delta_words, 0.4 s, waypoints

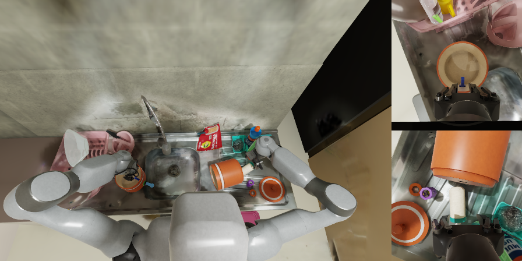R 353 1173 393, 2 100 2, -50 -1 87, 72. L -341 1101 291, -12 99 5, 34 0 94, 31. Camera 1378, 1 88 47, 100 -1 0

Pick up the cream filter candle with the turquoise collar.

R right 9 down 62 near 10 tipright 1 open 1 L right 0 open 1
